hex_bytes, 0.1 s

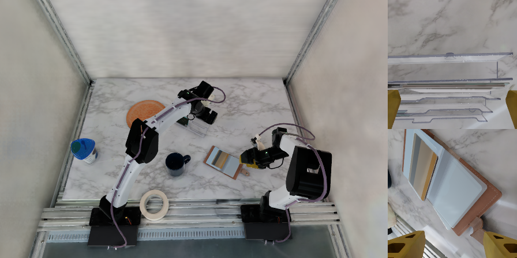R 248 915 375, -66 75 1, 75 66 0, 50. L 62 873 608, 24 90 37, 84 0 -54, 93. Camera 970, 2 86 51, 100 -2 0

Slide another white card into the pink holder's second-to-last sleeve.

8008008008008008007717FC801804800800800001
